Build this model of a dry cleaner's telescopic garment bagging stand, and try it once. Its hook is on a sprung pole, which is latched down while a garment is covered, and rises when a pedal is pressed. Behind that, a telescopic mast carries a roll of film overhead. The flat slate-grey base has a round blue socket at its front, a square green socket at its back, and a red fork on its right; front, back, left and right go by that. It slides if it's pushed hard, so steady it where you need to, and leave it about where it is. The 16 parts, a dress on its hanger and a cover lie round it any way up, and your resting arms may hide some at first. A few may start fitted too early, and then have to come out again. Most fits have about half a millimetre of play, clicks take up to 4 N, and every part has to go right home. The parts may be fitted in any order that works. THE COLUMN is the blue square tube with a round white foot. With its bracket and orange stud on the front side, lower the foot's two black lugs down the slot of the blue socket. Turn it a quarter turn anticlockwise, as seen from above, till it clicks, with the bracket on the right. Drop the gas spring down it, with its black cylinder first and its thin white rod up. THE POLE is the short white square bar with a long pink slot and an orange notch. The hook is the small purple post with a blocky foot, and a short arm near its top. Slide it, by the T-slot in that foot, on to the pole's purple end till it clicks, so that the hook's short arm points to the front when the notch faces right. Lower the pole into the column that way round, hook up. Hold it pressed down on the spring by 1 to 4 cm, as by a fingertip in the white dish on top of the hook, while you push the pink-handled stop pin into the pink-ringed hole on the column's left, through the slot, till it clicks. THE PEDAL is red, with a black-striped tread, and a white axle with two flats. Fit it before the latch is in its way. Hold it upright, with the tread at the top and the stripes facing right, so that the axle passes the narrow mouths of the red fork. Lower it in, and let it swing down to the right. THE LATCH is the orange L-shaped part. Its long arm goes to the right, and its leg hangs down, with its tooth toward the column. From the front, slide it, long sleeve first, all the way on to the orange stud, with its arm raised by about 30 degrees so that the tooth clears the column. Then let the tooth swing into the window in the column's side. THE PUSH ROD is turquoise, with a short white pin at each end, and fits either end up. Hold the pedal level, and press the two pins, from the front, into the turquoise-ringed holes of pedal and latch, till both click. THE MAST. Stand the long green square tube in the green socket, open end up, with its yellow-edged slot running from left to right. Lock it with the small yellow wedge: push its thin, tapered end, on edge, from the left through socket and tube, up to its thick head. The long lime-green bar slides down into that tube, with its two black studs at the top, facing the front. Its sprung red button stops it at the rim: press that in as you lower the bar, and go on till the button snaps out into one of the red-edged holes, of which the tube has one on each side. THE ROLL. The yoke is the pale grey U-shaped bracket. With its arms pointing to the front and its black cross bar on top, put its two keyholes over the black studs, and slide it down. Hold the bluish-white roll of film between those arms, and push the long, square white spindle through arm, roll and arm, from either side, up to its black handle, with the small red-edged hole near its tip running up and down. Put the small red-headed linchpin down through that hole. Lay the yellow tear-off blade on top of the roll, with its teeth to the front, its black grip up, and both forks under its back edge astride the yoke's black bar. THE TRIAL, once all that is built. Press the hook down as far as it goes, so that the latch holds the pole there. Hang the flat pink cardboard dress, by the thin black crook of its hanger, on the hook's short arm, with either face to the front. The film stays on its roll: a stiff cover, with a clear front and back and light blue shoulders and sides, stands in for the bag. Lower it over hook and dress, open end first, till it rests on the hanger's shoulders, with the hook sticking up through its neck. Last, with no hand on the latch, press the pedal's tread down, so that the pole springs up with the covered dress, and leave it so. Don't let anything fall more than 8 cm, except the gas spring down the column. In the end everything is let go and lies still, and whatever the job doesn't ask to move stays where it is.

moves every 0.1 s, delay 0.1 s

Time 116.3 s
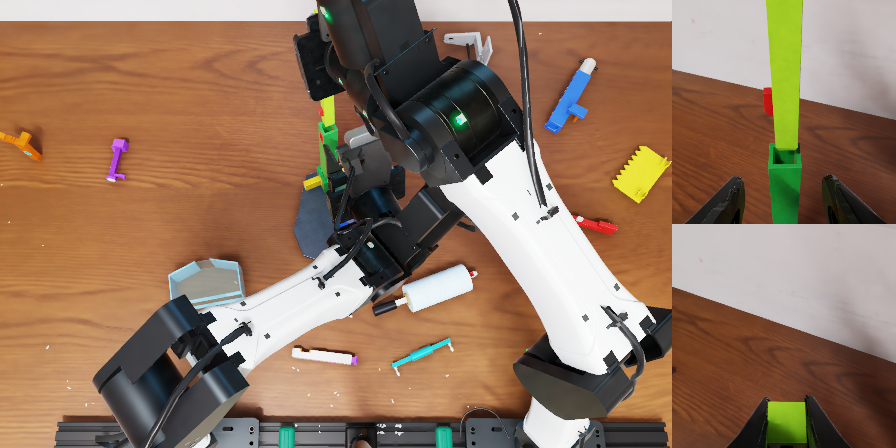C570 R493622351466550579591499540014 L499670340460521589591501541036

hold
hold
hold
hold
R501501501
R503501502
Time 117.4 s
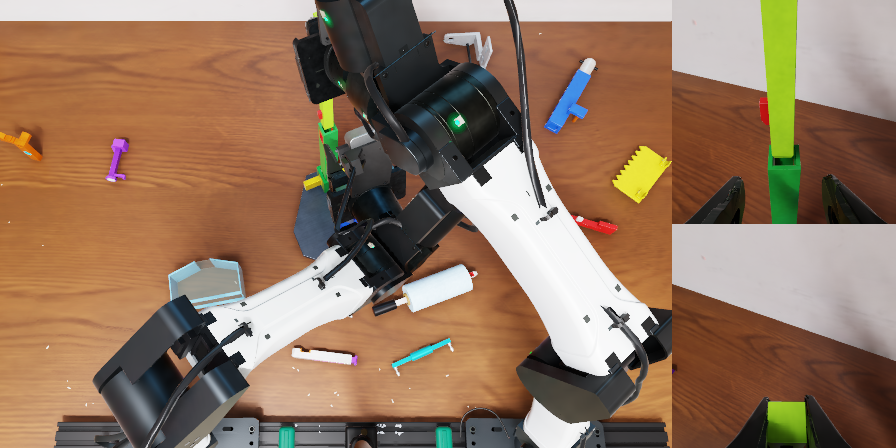C570 R493624351465551579591499541014 L499669340460521589591500541036

R502500501
R502500501
R502500501
R502500501
R502500501
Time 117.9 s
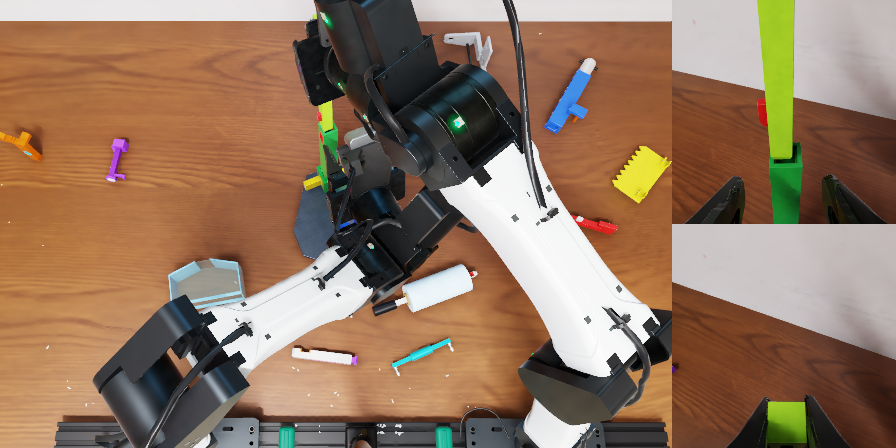C570 R493624350464551578591499542014 L499670339460521589591501541036

R502500502
R503500502
R502500502
hold
hold
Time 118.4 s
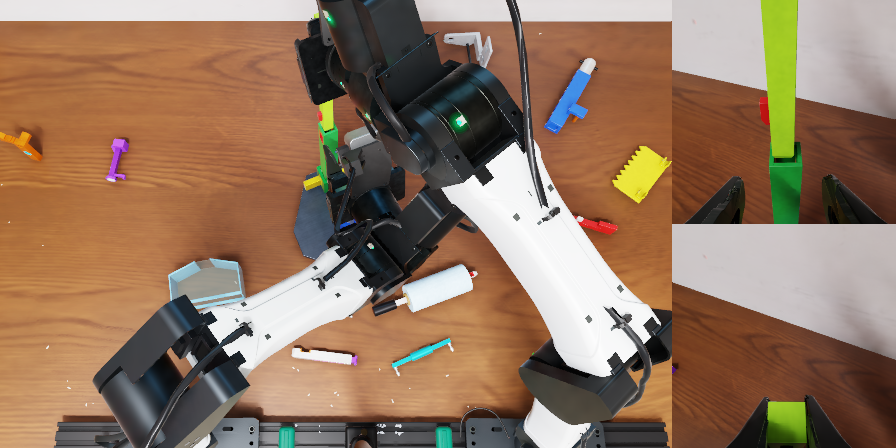C570 R493624351464551578591500542014 L499670339460521589591501541036

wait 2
R499501500
R500502500
R500504500
R501505500
R501504500
R501503500
